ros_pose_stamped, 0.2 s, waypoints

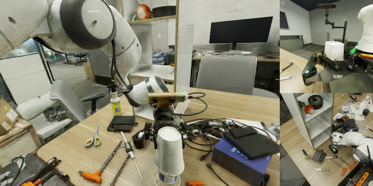R 400 -216 255, -85 -52 4, -52 85 0, 72. Camera 118 -332 563, 74 54 -41, 56 -83 -7
pose: {position: {x: 0.4001, y: -0.2162, z: 0.2547}, orientation: {x: 0.187, y: -0.666, z: 0.194, w: 0.695}}
gripper: {position: 0.0716}

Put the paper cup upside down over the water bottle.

pose: {position: {x: 0.4027, y: -0.2144, z: 0.2234}, orientation: {x: 0.187, y: -0.677, z: 0.188, w: 0.686}}
gripper: {position: 0.0715}
